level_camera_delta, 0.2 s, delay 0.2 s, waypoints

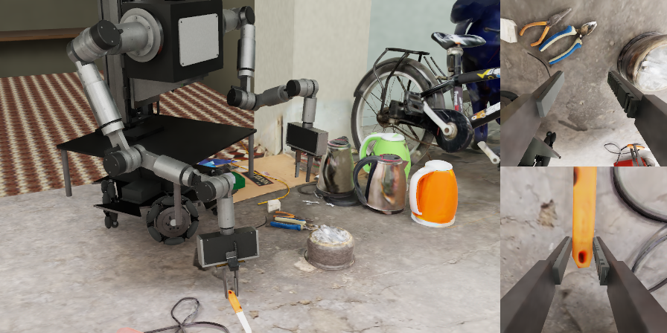R -51 860 1349, 6 99 -14, -94 1 -33, 22. L 179 700 1824, -7 100 -6, 60 0 -80, 48. Base. Camera 919, 0 34 94, 100 0 0

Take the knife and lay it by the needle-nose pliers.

R603473636507439489478 L500500500500500500499
